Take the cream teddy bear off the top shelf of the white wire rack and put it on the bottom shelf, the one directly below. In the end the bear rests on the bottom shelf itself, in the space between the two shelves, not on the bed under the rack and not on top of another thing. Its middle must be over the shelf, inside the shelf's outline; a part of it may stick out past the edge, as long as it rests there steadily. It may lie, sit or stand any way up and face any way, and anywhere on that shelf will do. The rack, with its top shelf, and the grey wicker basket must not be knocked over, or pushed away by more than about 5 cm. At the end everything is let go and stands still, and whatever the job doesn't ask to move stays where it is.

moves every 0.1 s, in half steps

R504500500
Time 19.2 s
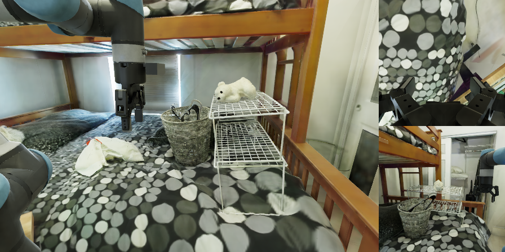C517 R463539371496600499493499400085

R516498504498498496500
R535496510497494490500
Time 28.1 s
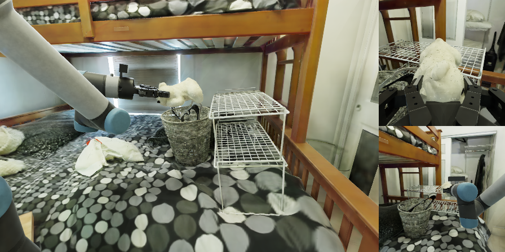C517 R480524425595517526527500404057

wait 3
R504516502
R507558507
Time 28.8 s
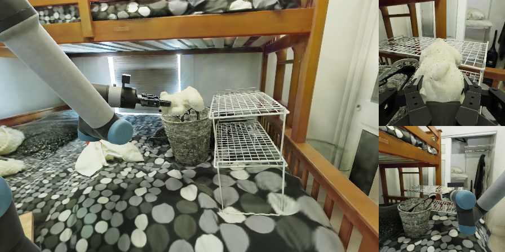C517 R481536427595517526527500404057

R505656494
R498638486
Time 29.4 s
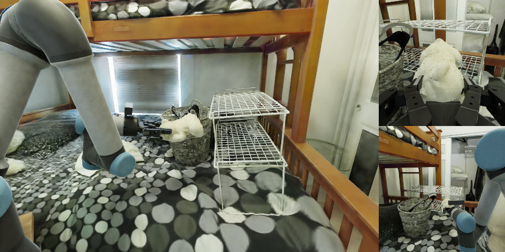C517 R481558425595517526527500404057

R500504498
R500504498
R502504498
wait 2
R529508513
R607526538
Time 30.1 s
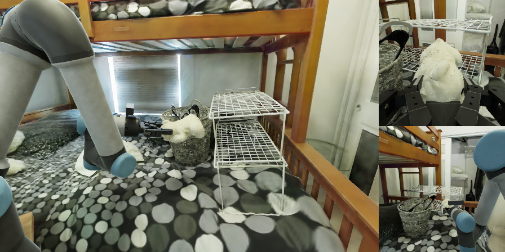C517 R484559426595517526527500404057

R705548555500500502490
R773564544
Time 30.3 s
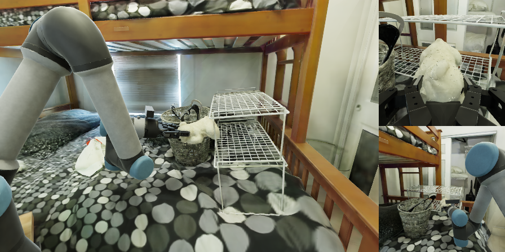C517 R504564431595518526527500404057

R770564515
R698548495
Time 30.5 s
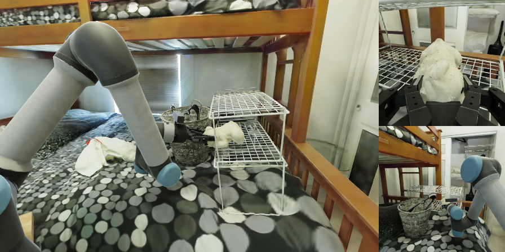C517 R527569432595518526527500404057

R597524492
R526506497
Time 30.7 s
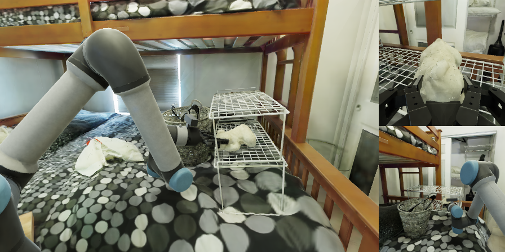C517 R535571432595518526527500404057

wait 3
R502502500
R502504500
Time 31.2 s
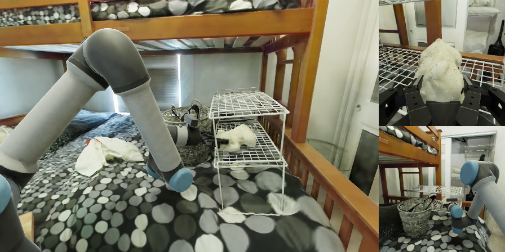C517 R535571432595518526527500404057

R500506500
R500506500
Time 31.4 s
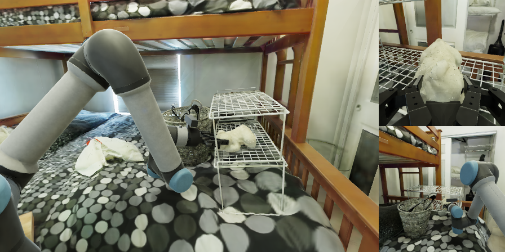C517 R535572432595518526527500404057

R500506500
R500504500
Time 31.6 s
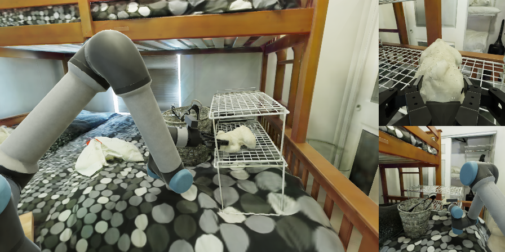C517 R535572432595518526527500404057

R500504500
R500504500
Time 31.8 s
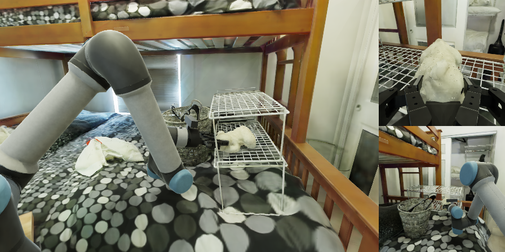C517 R535573432595518526527500404057

R500506500
R500506500
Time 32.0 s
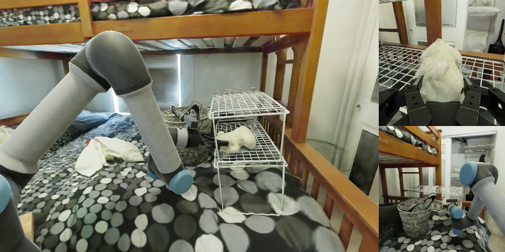C517 R535573431595518526527500404057

R502506500
R502504500
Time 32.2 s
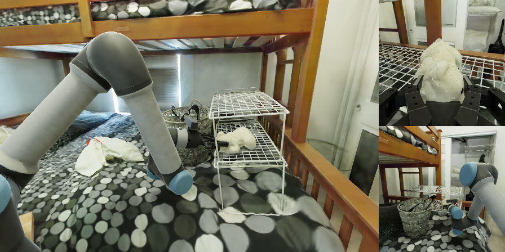C517 R535574432595518526527500404057

hold
hold
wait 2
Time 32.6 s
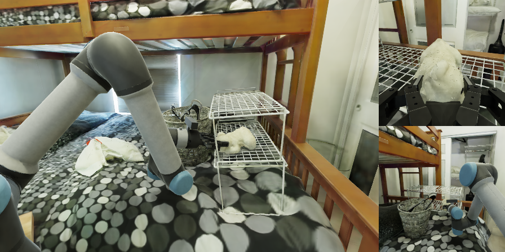C517 R535574432595518526527500404057

R500502500500500498523
R500500500500500498523
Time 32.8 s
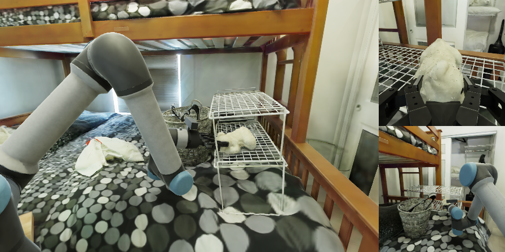C517 R535574432595517526527500404061

R500500500500500500523
R500498500500500500515
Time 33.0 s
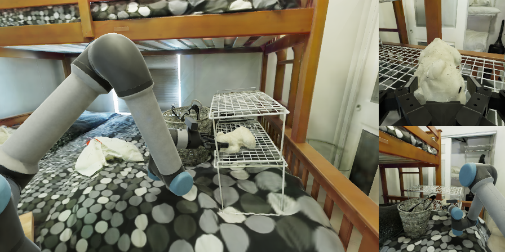C517 R535574432595518526527500404078

R490492497
R481484494
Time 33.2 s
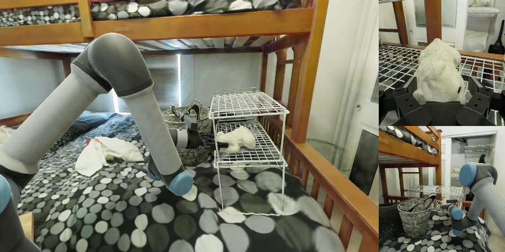C517 R535574431595517526527500404079

R461474490
R447464488
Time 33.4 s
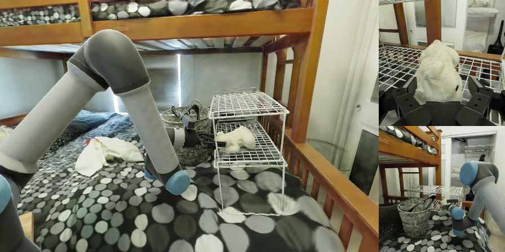C517 R531572430595518526527499404079

R428450482
R418444479
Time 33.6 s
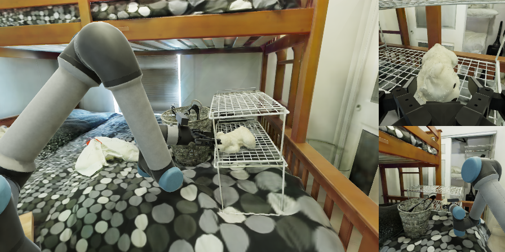C517 R525568428595518526527499404079

R414440479
R418444481
